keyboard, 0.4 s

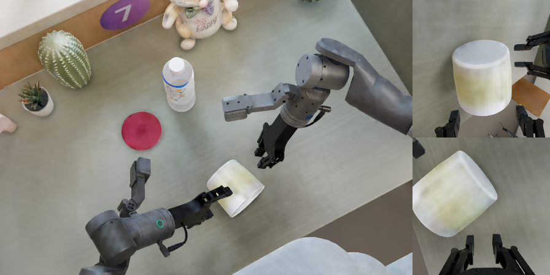R 114 1080 217, -34 84 -42, -12 40 91, 24. L 21 1053 121, 70 64 32, 47 -74 48, 72. Camera 1149, 0 97 24, 100 0 0

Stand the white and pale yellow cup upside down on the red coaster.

R> d5 f11 s2 k3 e2 l2 L> f1 s1 k1
